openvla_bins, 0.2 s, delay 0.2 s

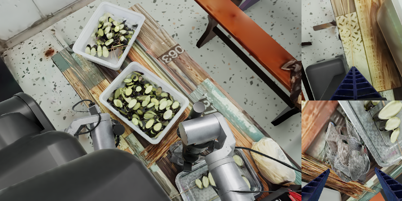R 139 208 849, 4 46 89, -14 88 -45, 102. L -187 129 930, -16 6 99, 87 -45 17, 2. Camera 930, 0 -34 -94

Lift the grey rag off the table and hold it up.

128 127 136 128 128 128 254 128 128 128 128 128 128 0
